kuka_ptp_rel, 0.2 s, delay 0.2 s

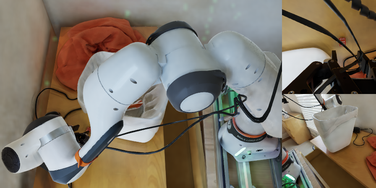R joints 10 42 8 -91 -34 100 149, 577 37 59, -28 -58 -76, 89 -45 2, 41. Camera 332 433 1022, 4 -51 -86, -100 -7 0

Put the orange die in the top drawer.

PTP_REL {A1 0.06, A2 -0.13, A3 -0.14, A4 -0.12, A5 0.05, A6 0.07, A7 -0.09}
GRIP(40.7)
